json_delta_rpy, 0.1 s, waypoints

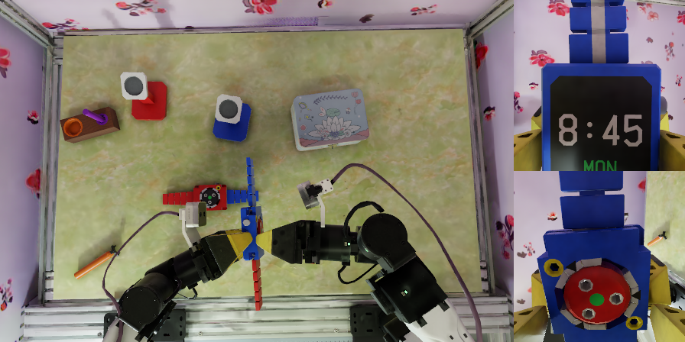R 244 7 312, 7 98 -19, -6 -19 -98, 66. L 249 32 307, 45 -88 16, 0 18 98, 66. Camera 307 20 862, 9 0 -100, -2 -100 0

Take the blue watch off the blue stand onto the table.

{"right": {"position": {"x": -0.3, "y": 0.1, "z": -0.4}, "grip": 0.57}, "left": {"position": {"x": -7.7, "y": -7.5, "z": 0.2}, "rotation": {"roll": 0.4, "pitch": 0.5, "yaw": -2.7}, "grip": 1.00}}
